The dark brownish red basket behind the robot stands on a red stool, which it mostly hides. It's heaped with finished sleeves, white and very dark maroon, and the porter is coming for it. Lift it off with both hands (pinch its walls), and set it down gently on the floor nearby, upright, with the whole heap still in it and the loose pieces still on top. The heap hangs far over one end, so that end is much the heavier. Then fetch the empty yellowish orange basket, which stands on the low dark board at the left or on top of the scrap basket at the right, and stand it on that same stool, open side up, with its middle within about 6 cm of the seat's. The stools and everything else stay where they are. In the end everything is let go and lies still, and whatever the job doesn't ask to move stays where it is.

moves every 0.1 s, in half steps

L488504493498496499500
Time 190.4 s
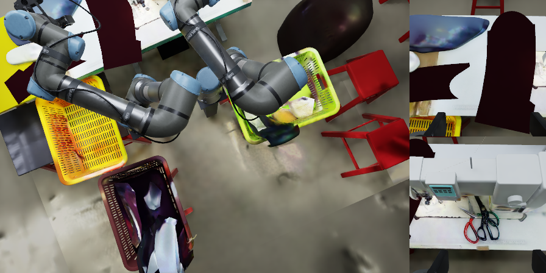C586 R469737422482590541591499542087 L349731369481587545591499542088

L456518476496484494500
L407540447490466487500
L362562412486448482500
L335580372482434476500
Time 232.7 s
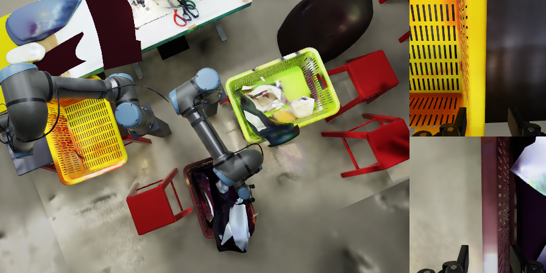C586 R560960178514599496406512469048 L242846288494598516406500466048

hold
hold
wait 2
R497490497
R490464492505500504500
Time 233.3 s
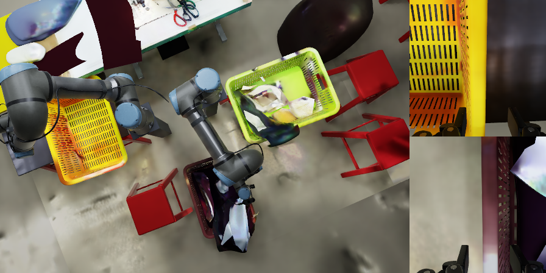C586 R560959178514599496406512469048 L242846288494598516406500466048

R475422488510500508500
R458380486515500512500
R441342492518500514500
R425310505524500516500
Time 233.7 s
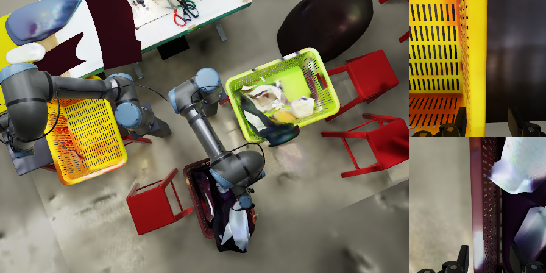C586 R552936176507600506405508470048 L242846288494598516406500466048

R409286525526500516500
R393270549528500517500
R382266572530500516500
R375268595531502514500
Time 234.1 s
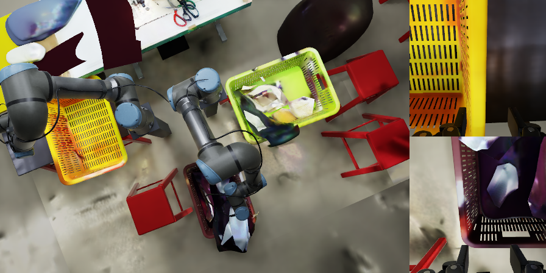C586 R533895186496597524404504471048 L242846288494598516406500466048

R377282613529502513500
R383302626528500511500
R394328624526500510500
R410360615523500507500
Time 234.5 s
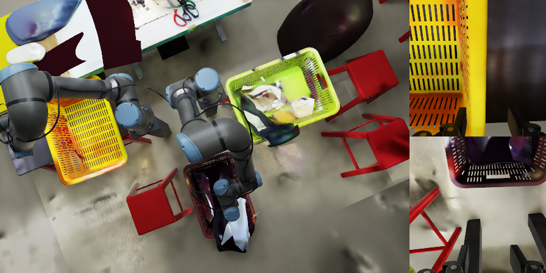C586 R513859207490591540404502472048 L242846288494598516406500466048

R432398592517500506500
R457440561509500504500
R479474526
R493494508
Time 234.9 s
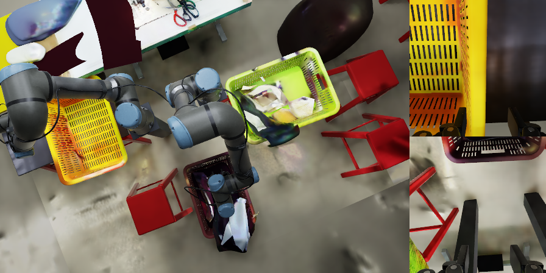C586 R506848217488588545404501472048 L242846288494598516406500466048

hold
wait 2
R484502496
R447504482499500497500
R391506466497498497500
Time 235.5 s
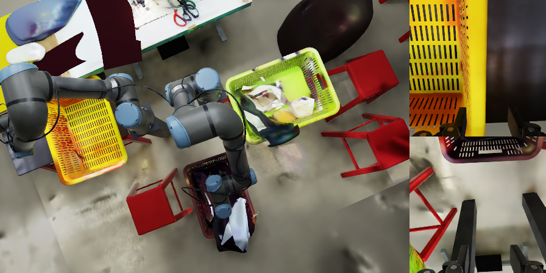C586 R500849215489589545404502472048 L242846288494598516406500466048

R331510456493496495500
R279510457493496497500
R232510473492496499500
R200506500495496502500
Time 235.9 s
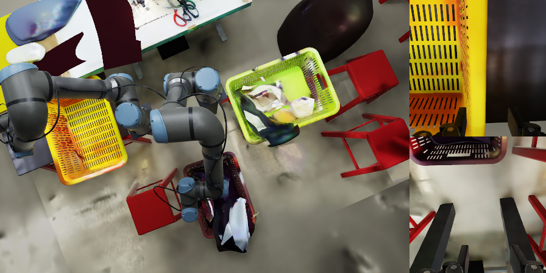C586 R458850209489591540405502470048 L242846288494598516406500466048

R179504537497496503500
R294502534
R295500560499496502500
R276498587503496503500
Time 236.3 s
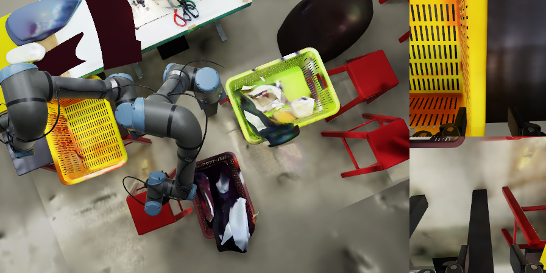C586 R414850217487591539405500467048 L242846288494598516406500466048

R301498582
R326498594506500502500
R331496610506498502500
R293494647507500503500
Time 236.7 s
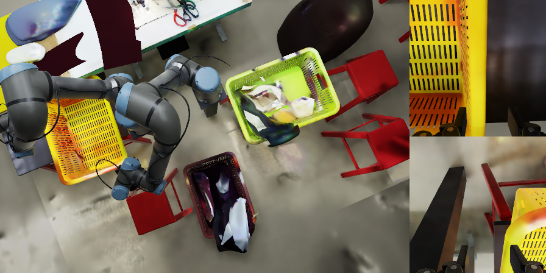C586 R378849237485589542406499467048 L242846288494598516406500466048

R352494623506498500500
R411496581
R462500537
R491502507
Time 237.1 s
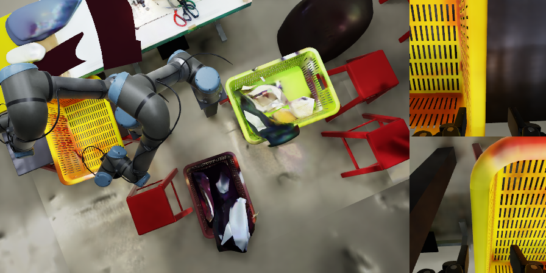C586 R362848250484589544406500466048 L242846288494598516406500466048

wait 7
R500510506 L500510504
R499520514 L502520511
R498528521 L503530514
R500528523502502501500 L504534517
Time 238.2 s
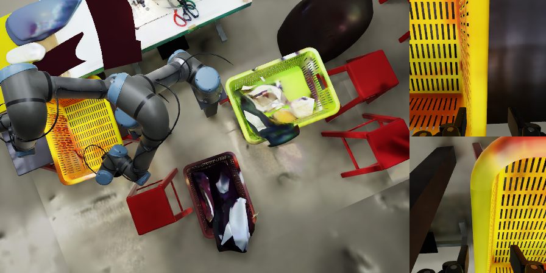C586 R362851252484589544406500466048 L242849290493598516406499466048

R500526523 L505534515501502498500
R500526523 L504534517
R498526523 L504532517
R498526521 L504532517
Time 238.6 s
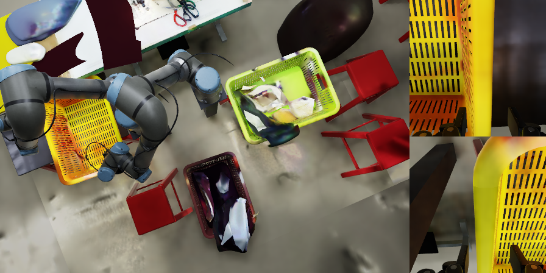C586 R362856256484588544406500467048 L243855292494598516406500467048

R498522516 L505526515
R499518514 L504522512
R499520514 L503526510
R497526518 L501532509
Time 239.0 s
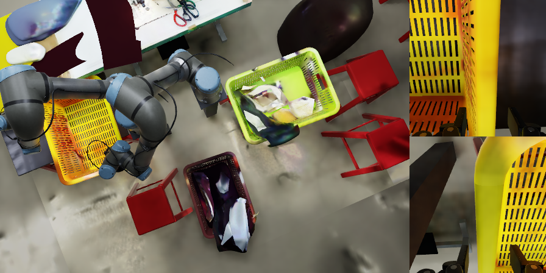C586 R361860258484588544406500467048 L243859294494598516406500467048

R495530518 L501536509
R494528515 L499534508
R495524513 L498530506
R497522514 L498528506
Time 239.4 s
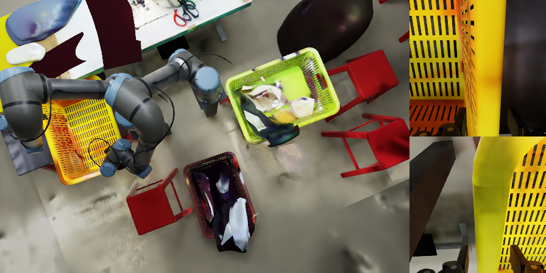C586 R360864261484588544406500467048 L243864295494598517406500467048

R497520514 L500524506
R498520512 L500524506
R496518511 L500522506
R498516510 L498520506
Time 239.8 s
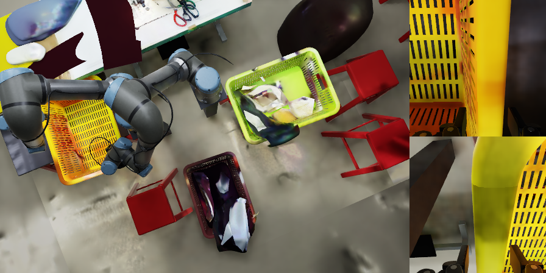C586 R360868262484588544406500467048 L243868295494598517406500467048

R498514510 L498518506
R500508506 L499512504
R499504504500500500460 L501506503500500500460
R499500502500500500460 L501502503500500500460
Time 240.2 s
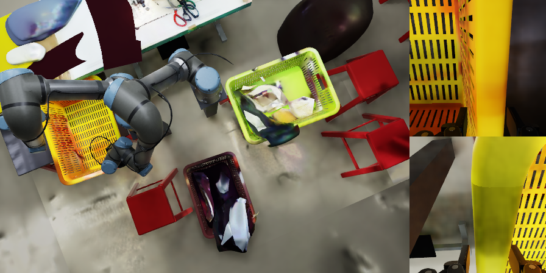C586 R359869263484588544406500467038 L243869296494598517406500467038

R499500502500500500460 L501502503500500500460
R504502501500502500470 L499502504500500500470
R504502501500500500470 L499502502500500500470
R504502501500500500470 L499502502500500500470
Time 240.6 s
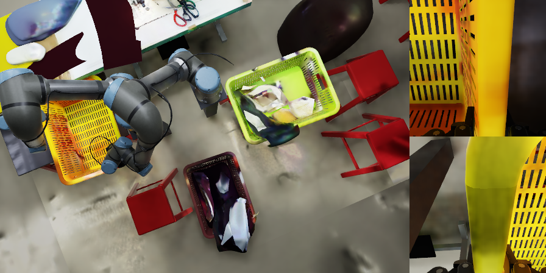C586 R359869263484588544406499467030 L243870296494598516406500466030

hold
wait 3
R502488501 L499490502
R502476501 L499478502
R502466501 L499466504
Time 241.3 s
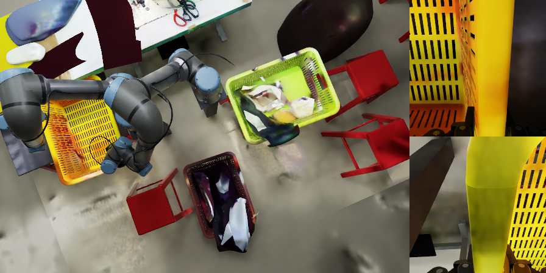C586 R359867263484588545406500467030 L243867296495598516406501466030

R502470501 L497468501
R502482501 L497480501
R502492501 L497492501
L497498501
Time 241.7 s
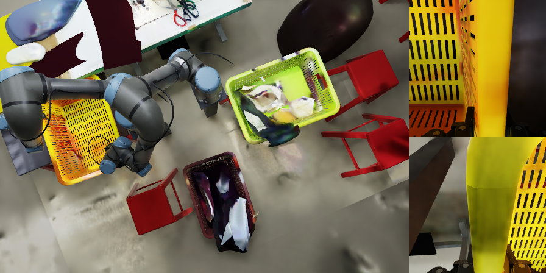C586 R360864263484588545406500467030 L243865296495598516406501466030

L497498501
L497498501
L497498501
L497498501
L497498501
L497498501
L497498501
L497498501
L497498501
L497498501
R506498490 L502496490
R512496481 L507496481
R517496472 L512494470
R517496472 L512494470
R516496470 L512494468
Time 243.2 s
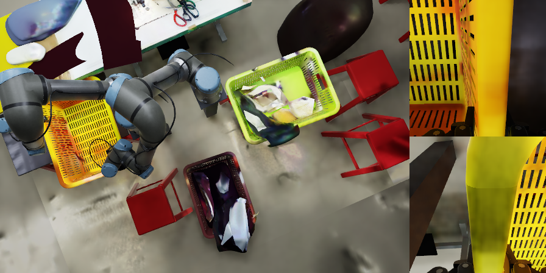C586 R362863259484588545406500466030 L246864291495598517406501467030

R515496472 L512496470
R515496472 L512496470
R515496473 L511496472
R516498474 L512496470
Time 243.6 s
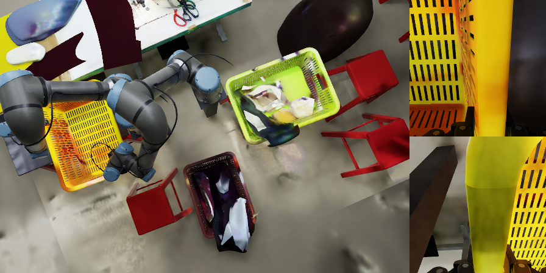C586 R365863254484588545406500466030 L249864286495598517406501467030

R518498475500498500490 L512496470
R520500476 L513496471499498502490
R519498477 L513496471
R520500476 L513498471
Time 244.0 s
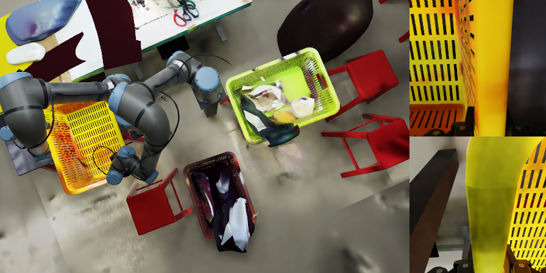C586 R368863250484588545406500466030 L252863281495599516406501466030

R518498475 L514498469
R518498475498498499490 L513498471499498502490
R518500477 L513496471
R519500477 L513498471
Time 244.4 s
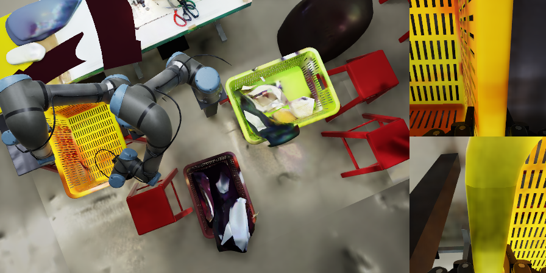C586 R372862246484588544406500465030 L254863276494599516406500465031

R520498476 L515498472
R520498476 L515498472500498500490
R520498476500498500490 L515496472
R518498475 L513496471
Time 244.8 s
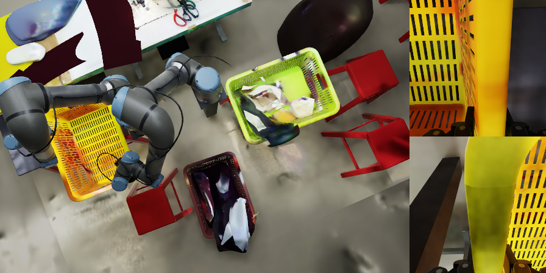C586 R375862242483588544407500464030 L258863271494599516407500464030

R520498476 L515498472
R520498476 L515498472500498500490
R520500476 L515498472
R520498476500498500490 L515496472
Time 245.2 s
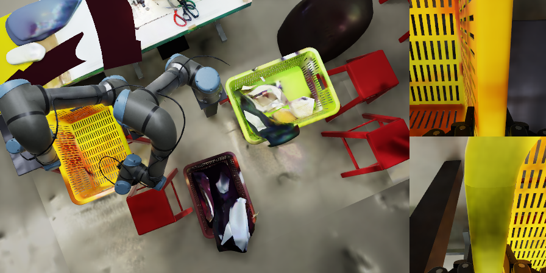C586 R378862238483588544407500463030 L261863266494599516407501463030

R520498476 L515496472
R521498478 L515496472501498503490
R519498477 L515498472
R519498477500498500490 L515496472
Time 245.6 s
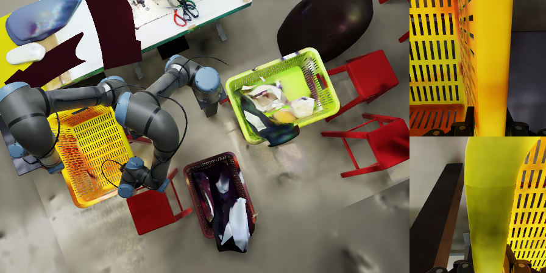C586 R382862235483588544407500462030 L264862261494598516407500462031

R518498475 L515496472500498500490
R520498476 L515496472
R519498477 L516498476
R519498477500498500490 L516498476
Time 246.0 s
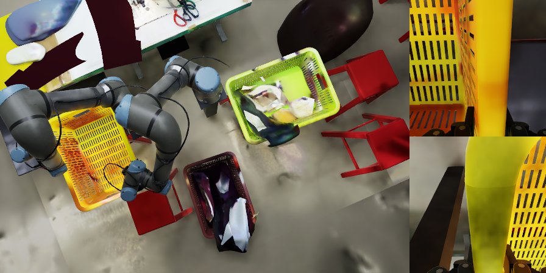C586 R386861230482588544408500462030 L267862255494598516408501461031

R519498477 L515496473
R520498476 L516494470499498502490
R522498476 L517494472
R521498478498498499490 L517496472
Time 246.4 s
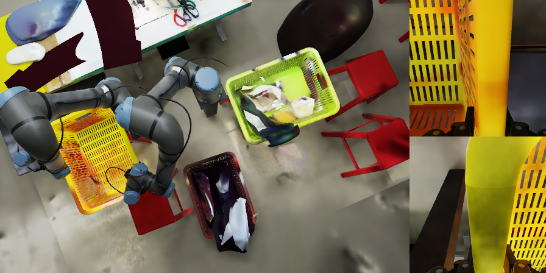C586 R389860227481588544408500461030 L270861251493598516408500461031

R519498477 L515496472500498500490
R519498477 L515496472
R519496477 L516496476
R519498477 L516496476
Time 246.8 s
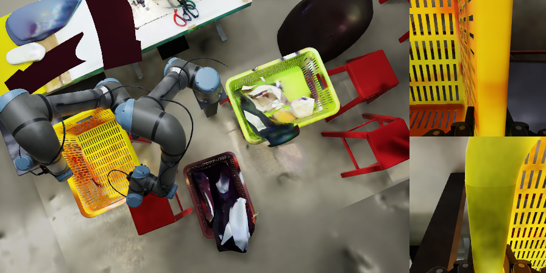C586 R392860223481588543408500460030 L273861246493598516408500460031

R519498477500498500490 L516496474
R520498476 L517496472500498500490
R522498476 L517496472
R520498476 L517496472
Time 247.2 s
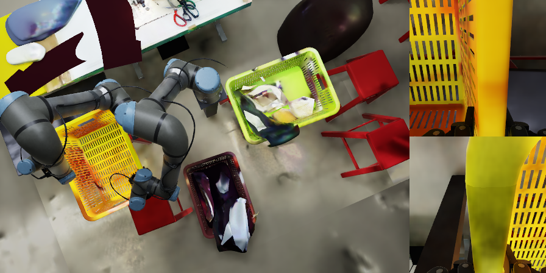C586 R395859219481588543409500459030 L277860241493599516409500459031

R522498476 L517496472
R521498478500498500490 L517496472500498500490
R521498480 L516496474
R519500477 L516496474
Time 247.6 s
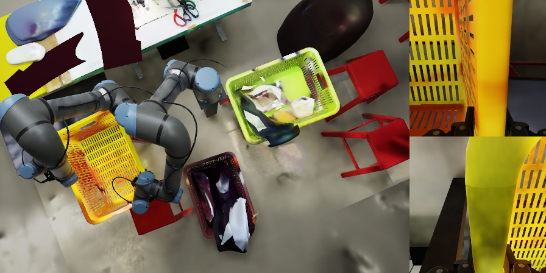C586 R399858216480588543409500458030 L280859236493599516409501458031

R520500476 L516496474
R520500476 L517496472
R522500476500498500490 L517498472499498502490
R522500476 L517498472
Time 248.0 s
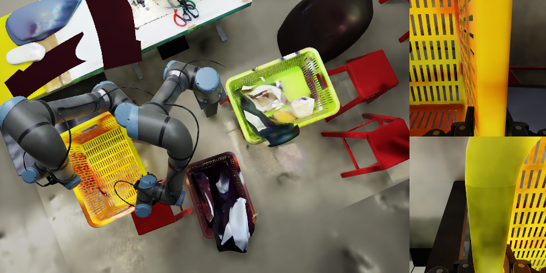C586 R402858211480588543409500458030 L283859232493599516409500458031

R522500476 L517498472
R520500476 L517496472
R519500477 L516498476500498500490
R519500477 L516498476
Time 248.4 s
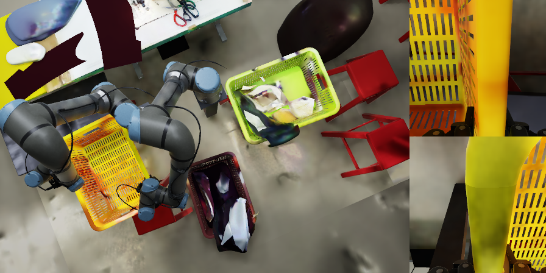C586 R406858207480588542410500457030 L286859227493599515410500457031

R519502477501498498490 L516498474
R522502476 L519498473
R522502476 L519498473
R522502476 L519498473
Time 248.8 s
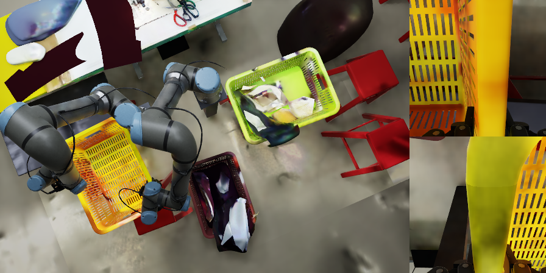C586 R409857203480588542410500456030 L290858222493599515410500457031

R522502476 L517500472502498501490
R522502476 L517500472
R519500477500498500490 L517498472
R520502476 L516500474
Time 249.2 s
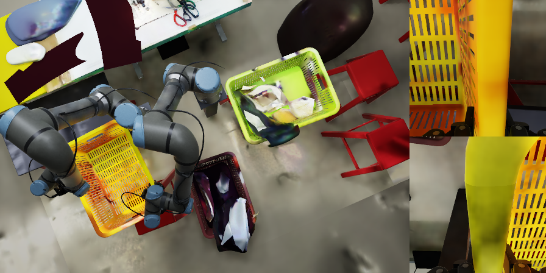C586 R413857200480588543410500456030 L293858217492598516410500456031

R520502476 L517500472
R521502474 L517500472
R521502474 L519500473
R520502476 L517500472500498500490
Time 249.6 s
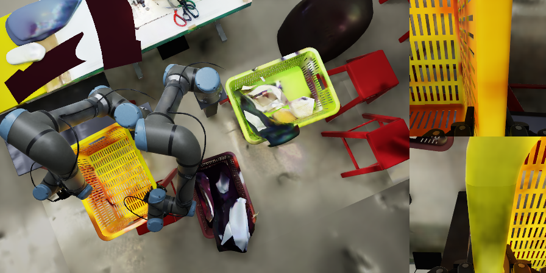C586 R416857195479588542411500455030 L297858212492598516410500456031

R520502476 L517500472
R522502476 L517502472
R520502476500498500490 L518502475
R519502477 L518502475
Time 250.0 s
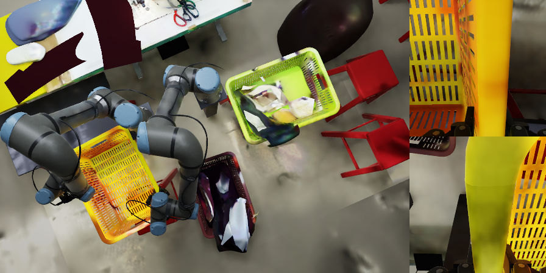C586 R420857191479588542411500455030 L300858207492598516411500455031

R520502476 L516502474
R520502476 L517502472
R523502474 L519502473500498500490
R522502476 L519502473
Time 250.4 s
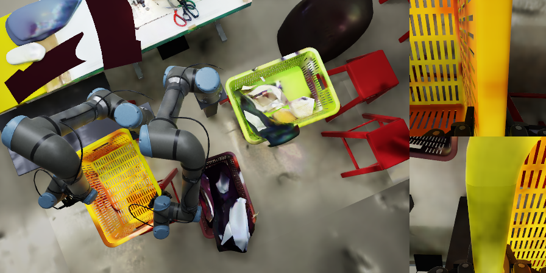C586 R423857187479588542411500454030 L303858203492598515411500454031

R522502476 L519502473
R521502474 L517502472
R520502476 L516502474
R520502476500498500490 L516502474
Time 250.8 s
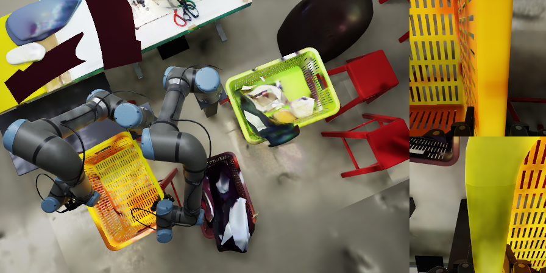C586 R427857182479588542411500454030 L307858197492598515411500454031

R521502478 L518502475
R522504476 L519502473
R521504474 L519502473
R521504474 L517504472500498500490
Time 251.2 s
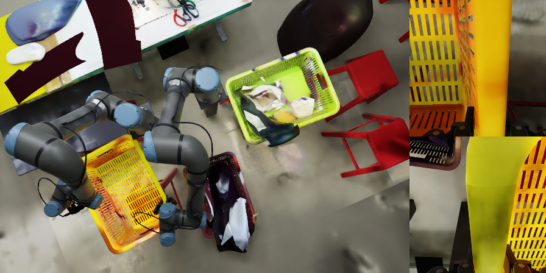C586 R430857178478588542411500453030 L310858193492598515411500454031

R520502476 L519504473
R522502476 L519504473
R520502476 L518502475
R520502476 L516502474
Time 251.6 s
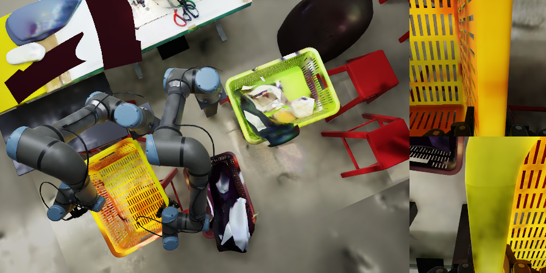C586 R434857174478588542412500453030 L313858188492599515412500453031

R520504476 L516502474
R521504474500498500490 L519504473
R522504476 L519504473
R522502476 L519504473
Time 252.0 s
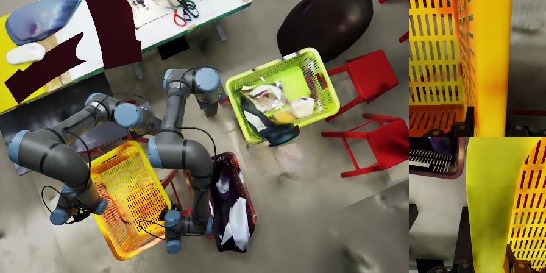C586 R437858170478588542412500453030 L317858184492599515412500453031

R521502474 L519502473500498500490
R521504474 L519502473
R520504476 L518502475
R520504476 L518504475
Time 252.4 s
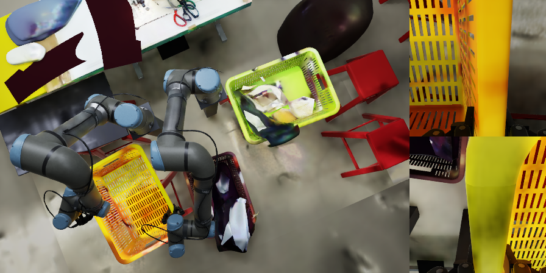C586 R440858165478588542412500453030 L320858179491599515412499452031

R521504474 L518504475
R521504474 L519506473
R521504474 L519506473
R521504474 L519504473
